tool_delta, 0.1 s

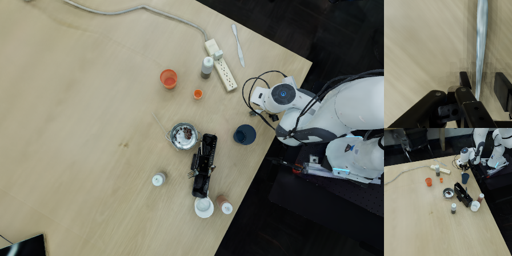R 365 1008 207, 20 98 7, 33 0 -94, 30. Camera 1034, 2 99 12, 100 -2 0

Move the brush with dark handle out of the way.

R499498507501500500499
